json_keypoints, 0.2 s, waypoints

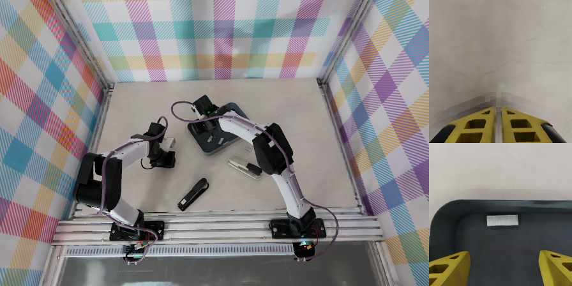R 448 57 56, 46 28 -84, 53 -85 1, 54. L 271 199 21, 11 -25 -96, -19 -96 23, 4. Camera -164 2 951, 50 0 -87, -1 -100 -1
{"right": {"points": [392.8, 23.3, 156.8, 427.7, 88.5, 55.4, 467.3, 25.9, 55.8]}, "left": {"points": [257.1, 228.5, 136.2, 268.5, 187.2, 23.5, 273.0, 210.0, 18.1]}}

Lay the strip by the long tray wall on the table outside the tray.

{"right": {"points": [406.6, 32.0, 129.2, 441.4, 98.5, 28.3, 482.0, 35.2, 28.6]}, "left": {"points": [257.2, 228.5, 136.3, 268.6, 187.6, 23.4, 273.0, 209.6, 18.3]}}
